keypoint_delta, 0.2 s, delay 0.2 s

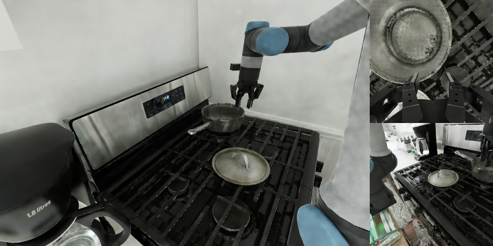R 228 304 697, -7 100 -2, 97 8 21, 42. Camera 485, -3 47 88, 100 6 0

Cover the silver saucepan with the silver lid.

R457503371513503484509497520
